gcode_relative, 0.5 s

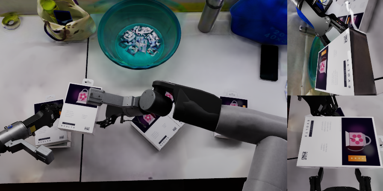R 377 129 170, 11 68 -73, 99 -17 -1, 70. L 394 267 183, 63 -64 -45, -53 8 -85, 0. Camera 147 -9 1021, 32 -1 -95, -2 -100 0

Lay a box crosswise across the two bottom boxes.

T1 G91 G1 X1.7 Y-23.6 Z-6.9 A-1.1 B0.2 C-3.8 S70.2
T2 G91 G1 X8.6 Y-24.9 Z-7.1 A0.1 B0.0 C-4.0 S0.0
